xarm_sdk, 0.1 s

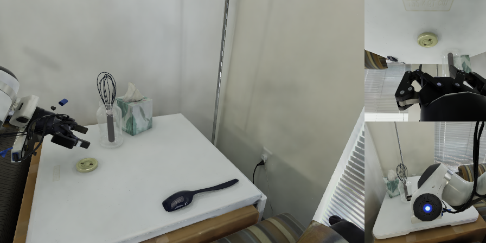R 691 220 87, 70 -46 -55, 55 83 0, 88. Camera 310 -354 477, 77 46 -44, 54 -84 6
arm.set_servo_cartesian([690.8, 220.0, 86.9, 179.6, 56.5, 146.0])
arm.set_gripper_position(850)

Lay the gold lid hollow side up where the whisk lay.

arm.set_servo_cartesian([675.2, 209.5, 71.8, 180.1, 56.3, 145.8])
